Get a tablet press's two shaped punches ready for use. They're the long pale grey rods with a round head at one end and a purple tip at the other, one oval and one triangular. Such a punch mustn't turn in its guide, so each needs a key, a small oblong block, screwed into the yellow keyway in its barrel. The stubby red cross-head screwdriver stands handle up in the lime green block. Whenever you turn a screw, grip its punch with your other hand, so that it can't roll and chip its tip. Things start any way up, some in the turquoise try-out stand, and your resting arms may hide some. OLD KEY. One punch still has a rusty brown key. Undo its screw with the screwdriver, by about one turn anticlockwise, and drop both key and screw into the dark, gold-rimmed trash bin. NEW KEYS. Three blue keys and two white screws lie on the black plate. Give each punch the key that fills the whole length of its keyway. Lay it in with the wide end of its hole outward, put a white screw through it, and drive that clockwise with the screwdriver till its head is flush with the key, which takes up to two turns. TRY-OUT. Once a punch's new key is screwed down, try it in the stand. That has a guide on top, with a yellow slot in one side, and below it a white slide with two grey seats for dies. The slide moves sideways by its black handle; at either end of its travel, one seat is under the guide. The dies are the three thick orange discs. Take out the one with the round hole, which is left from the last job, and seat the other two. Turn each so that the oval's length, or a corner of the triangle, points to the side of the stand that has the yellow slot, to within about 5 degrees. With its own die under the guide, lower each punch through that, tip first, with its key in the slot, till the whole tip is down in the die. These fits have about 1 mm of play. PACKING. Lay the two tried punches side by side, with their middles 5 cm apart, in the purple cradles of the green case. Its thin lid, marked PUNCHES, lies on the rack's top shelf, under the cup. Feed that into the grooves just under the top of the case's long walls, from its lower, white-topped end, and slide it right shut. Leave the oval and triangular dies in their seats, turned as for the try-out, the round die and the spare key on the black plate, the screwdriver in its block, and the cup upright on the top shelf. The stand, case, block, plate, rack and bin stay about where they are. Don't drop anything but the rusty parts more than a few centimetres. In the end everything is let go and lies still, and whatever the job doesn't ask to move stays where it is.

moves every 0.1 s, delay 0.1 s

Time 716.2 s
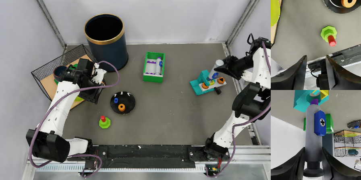C561 R597688381462589523450501413032 L442696344511596524590501456039

R501501503
R501500503
R501500502
R501500502
hold
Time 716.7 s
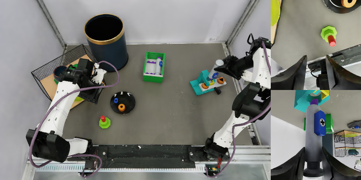C561 R597688382462589524450502414032 L442696344511596524590501456039

hold
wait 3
R500505500
R500509501
R500513501
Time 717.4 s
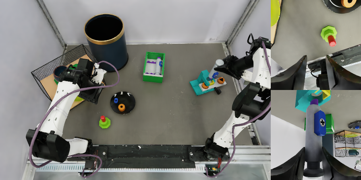C561 R597689382462589524450502414032 L442696344511596524590501456039

R500515501
R500514502
R500512502
R500509502
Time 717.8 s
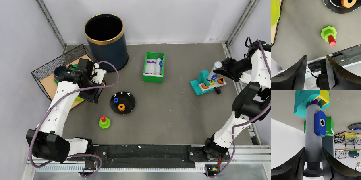C561 R597693382462589524449501414032 L442696344511596524590501456039

R500508501
R499508500
R499509500
R499507500
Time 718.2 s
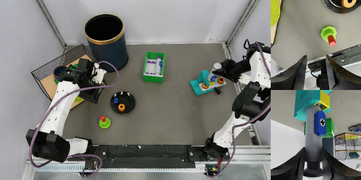C561 R597696382462589524449502414032 L442696344511596524590501456039

R500506501
R500504501
R500502501
hold
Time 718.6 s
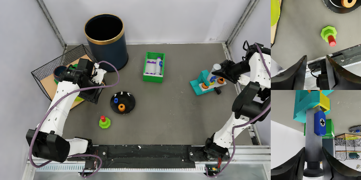C561 R597697382462589524449502414032 L442696344511596524590501456039

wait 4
R500506500
R500511500
R500515500
R500515501
R500510501
